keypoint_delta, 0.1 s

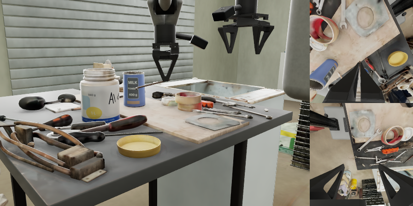R 244 18 758, 0 100 -1, -57 1 82, 89. L 29 90 722, 2 100 0, -2 0 -100, 4. Camera 221, 0 22 98, 100 0 0

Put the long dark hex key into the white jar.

R500501498498500503503500496 L462459499534497508529497499
